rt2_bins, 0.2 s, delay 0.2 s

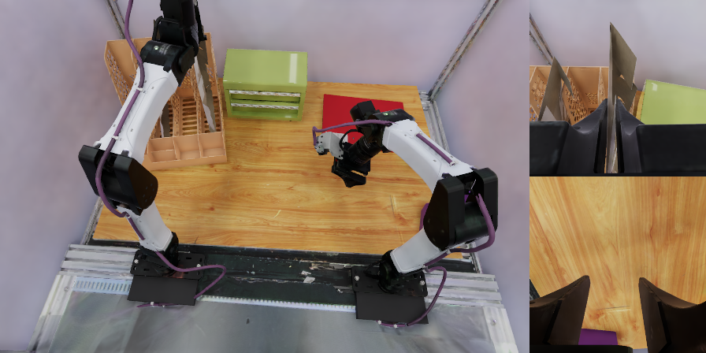R 269 -189 123, 3 33 -94, 99 -12 -1, 55. L 505 265 422, 96 23 -16, 23 -97 0, 6. Camera -197 22 895, 50 3 -87, 7 -100 0

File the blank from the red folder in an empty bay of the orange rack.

0 128 128 128 128 128 128 101 131 129 115 128 132 128 255
